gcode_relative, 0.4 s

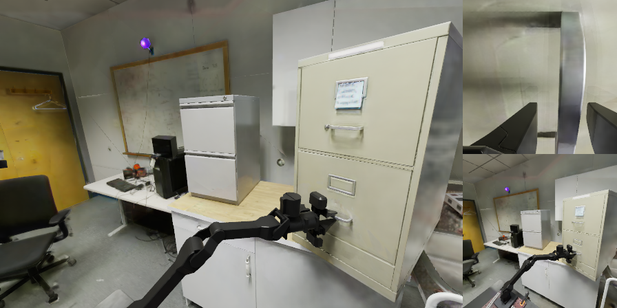R 531 -465 219, 72 -69 -4, 3 -2 100, 25. Camera -168 -488 614, 82 52 -24, 53 -85 -5

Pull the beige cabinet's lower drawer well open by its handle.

G91 G1 X-0.2 Y-0.3 Z-0.6 A0.1 B0.2 C-0.1 S0.0
